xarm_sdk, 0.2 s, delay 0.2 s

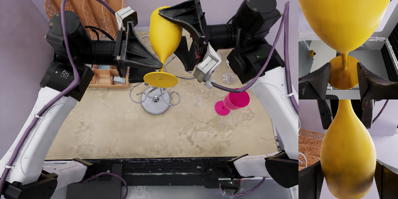R 360 -4 470, -6 100 0, 4 1 100, 81. L 254 17 469, -8 -100 0, 3 0 100, 46. Camera 74 32 801, 31 1 -95, -2 -100 -1
right.set_servo_cartesian([359.7, -4.0, 469.8, 90.3, -2.0, -176.6])
right.set_gripper_position(773)
left.set_servo_cartesian([253.6, 16.6, 469.2, 90.1, 1.7, -4.4])
left.set_gripper_position(440)

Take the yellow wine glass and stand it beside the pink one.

right.set_servo_cartesian([359.8, -4.0, 469.3, 90.3, -2.0, -176.6])
right.set_gripper_position(378)
left.set_servo_cartesian([253.4, 4.5, 470.9, 89.9, 0.3, -7.2])
left.set_gripper_position(441)
